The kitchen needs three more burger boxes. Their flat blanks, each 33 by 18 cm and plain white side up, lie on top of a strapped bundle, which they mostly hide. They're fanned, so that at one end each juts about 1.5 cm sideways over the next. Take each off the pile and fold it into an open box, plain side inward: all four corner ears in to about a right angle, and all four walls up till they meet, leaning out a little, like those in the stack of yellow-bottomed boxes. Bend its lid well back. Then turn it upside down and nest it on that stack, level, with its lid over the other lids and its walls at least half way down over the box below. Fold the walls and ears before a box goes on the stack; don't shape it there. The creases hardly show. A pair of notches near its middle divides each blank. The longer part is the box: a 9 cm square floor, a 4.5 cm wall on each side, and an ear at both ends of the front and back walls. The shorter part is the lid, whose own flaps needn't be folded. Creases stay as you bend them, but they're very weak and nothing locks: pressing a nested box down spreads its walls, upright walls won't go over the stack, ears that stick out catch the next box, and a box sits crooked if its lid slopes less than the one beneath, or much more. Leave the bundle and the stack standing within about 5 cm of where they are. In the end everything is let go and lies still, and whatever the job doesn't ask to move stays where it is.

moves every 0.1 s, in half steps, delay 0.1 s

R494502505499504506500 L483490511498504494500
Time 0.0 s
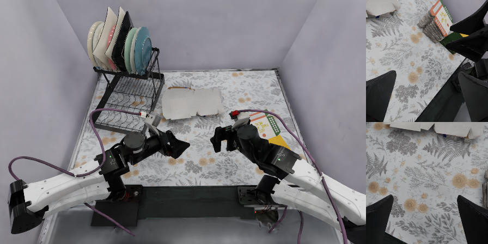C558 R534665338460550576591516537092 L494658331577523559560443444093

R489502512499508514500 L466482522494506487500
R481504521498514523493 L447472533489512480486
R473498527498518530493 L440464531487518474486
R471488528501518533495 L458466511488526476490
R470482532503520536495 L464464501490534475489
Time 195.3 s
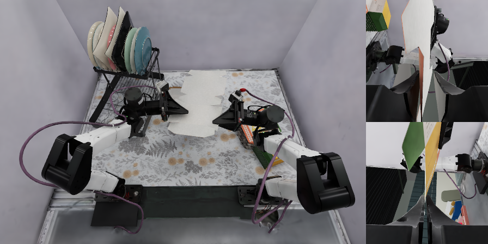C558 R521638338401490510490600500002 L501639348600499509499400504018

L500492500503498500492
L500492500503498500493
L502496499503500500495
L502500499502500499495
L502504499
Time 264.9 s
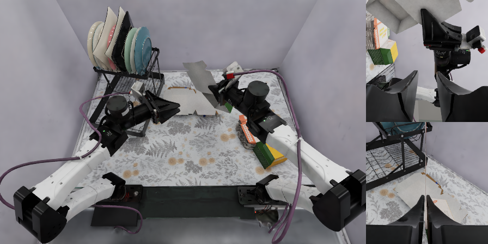C558 R520629373435505576573478564002 L493628348583507555508400500030

R518484503603504376500 L523466541489452506508
R515488503578506406500 L513474538491460505505
R513484503563504426500 L507476538491464502508
R510478500551504446500 L506474533492468499507
R506478498543502455500 L511468527493474498505
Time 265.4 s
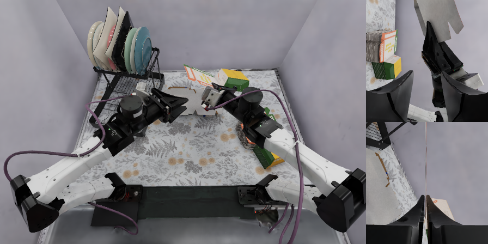C558 R522628374437506578538416538002 L498627351569516570516401507044

R505482496538502461500 L514464520495476497500
R502482493527502473500 L508466519498482494500
R502484493525502477500 L508466517498482494500
R502484493524502478500 L509466518497482493500
R502486493522502480500 L514464514495482494500
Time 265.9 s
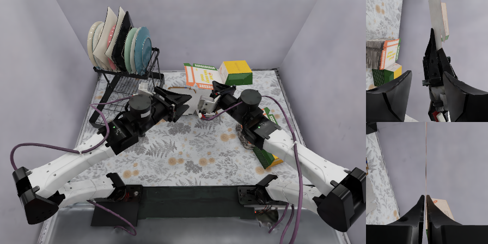C558 R522627374438506578520405523002 L501626353561520577518402512046

R502486493519502485500 L511464514497488493500
R499484493514502491500 L504468512499490493500
R499486493509502495500 L499472511501492492500
R499486493506502498500 L502472509501494492500
R499488493 L503470507501498492500
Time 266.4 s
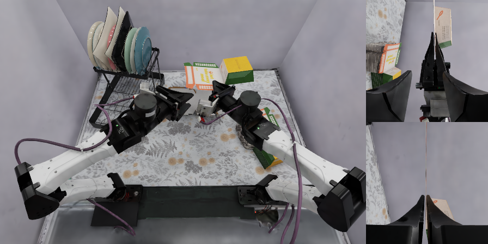C558 R522627374438505579512402516002 L502625354556522580518403514046

R501488492 L505470506501498492500
R502488493 L504472505501500492500
R503490495 L503482503501500494500
R502496499 L501492502
L503496500
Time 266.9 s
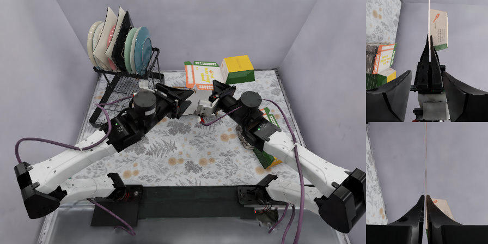C558 R523625373439503579512402513002 L502622355556520580515402514046

hold
hold
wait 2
L504500505
L509500511
L514500517
